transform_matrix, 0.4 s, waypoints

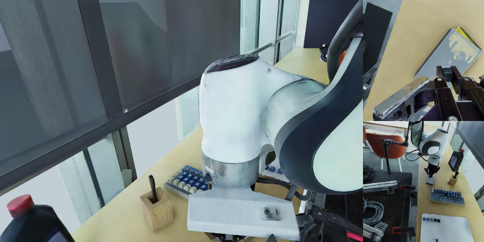R 471 290 55, 1 1 -100, 90 44 1, 16. Camera 352 557 450, 56 -72 -41, -81 -57 -9
matrix: -0.444 0.896 0.006 0.471 0.896 0.443 0.010 0.290 0.006 0.010 -1.000 0.055; gripper: 0.016

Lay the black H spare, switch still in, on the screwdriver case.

matrix: -0.426 0.905 0.001 0.478 0.905 0.426 0.002 0.293 0.001 0.002 -1.000 0.046; gripper: 0.000
